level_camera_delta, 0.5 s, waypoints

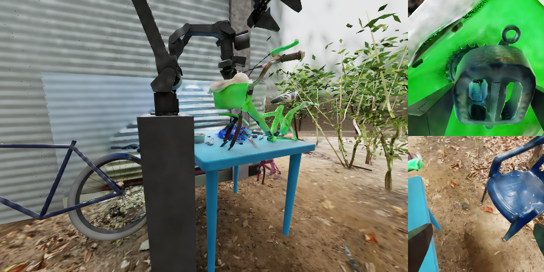R 233 -253 444, 75 65 6, 8 1 -100, 86. L 127 -117 700, 12 99 -2, -34 2 -94, 59. Camera 205, 0 19 98, 100 0 0

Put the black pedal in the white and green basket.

R500500500500500500501 L502512499500500502459
